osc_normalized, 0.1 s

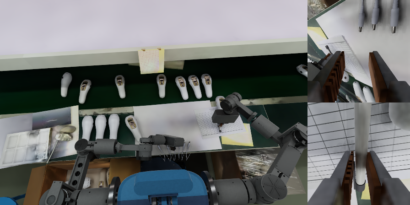R 381 -420 36, -17 1 -99, -6 -100 -1, 10. L 279 -137 108, 14 -67 -73, 38 72 -58, 21. Camera 22 14 1124, 46 -1 -89, -6 -100 -2

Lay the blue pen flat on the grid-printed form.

[0.002, 0.003, -0.006, 0.000, 0.000, 0.000, 1.00, 0.000, 0.000, 0.000, 0.000, 0.000, 0.000, 0.42]
